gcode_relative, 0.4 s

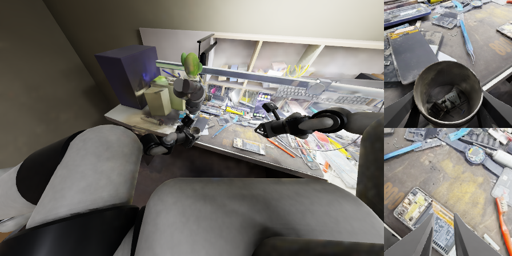R 416 -271 109, 58 19 -79, 33 -94 1, 22. L 430 37 59, 57 -71 -42, -79 -62 -1, 56. Base. Camera 63 58 490, 69 -1 -72, 0 -100 2

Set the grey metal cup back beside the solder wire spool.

T1 G91 G1 X0.0 Y0.0 Z0.0 A0.0 B0.0 C0.0 S21.7
T2 G91 G1 X6.6 Y42.0 Z-0.2 A-0.5 B0.2 C5.1 S51.4
